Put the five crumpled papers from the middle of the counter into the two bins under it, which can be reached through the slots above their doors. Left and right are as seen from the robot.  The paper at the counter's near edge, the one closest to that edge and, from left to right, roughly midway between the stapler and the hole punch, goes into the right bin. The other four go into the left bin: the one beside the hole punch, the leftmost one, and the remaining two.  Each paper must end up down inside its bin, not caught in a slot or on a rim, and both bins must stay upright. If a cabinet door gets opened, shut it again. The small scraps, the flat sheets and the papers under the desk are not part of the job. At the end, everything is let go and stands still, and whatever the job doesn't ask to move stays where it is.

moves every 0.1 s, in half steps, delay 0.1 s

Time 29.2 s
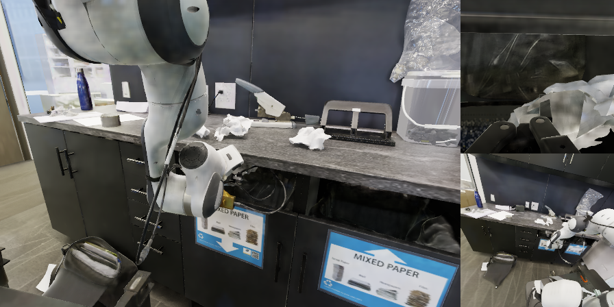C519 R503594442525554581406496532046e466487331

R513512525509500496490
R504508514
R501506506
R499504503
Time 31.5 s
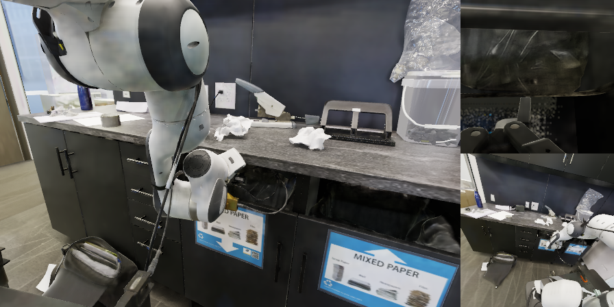C519 R504595445526550583405496532072e466493330

R434492403476502505500
R416480378468502506500
R403456370460500505500
R400436363456496505500
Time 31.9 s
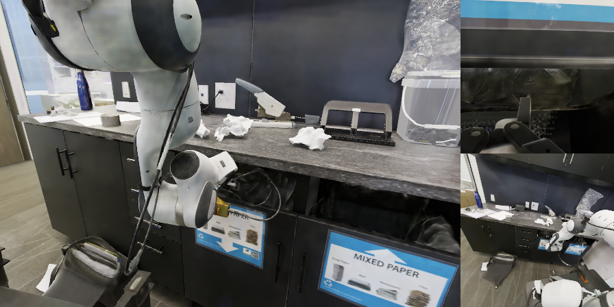C519 R495597436525556579405496532072e463484332

R397400360454488501500
R393374358453482497500
R402340373456474491500
R407316388460466485500
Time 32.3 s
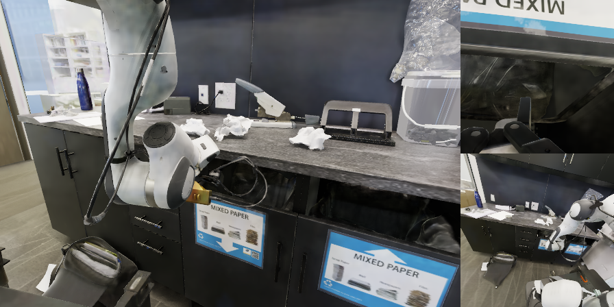C519 R481585424520566572403501526072e456460332

R426308428471460480500
R441314459478456477500
R464344499485454476500
R485376529491456476500
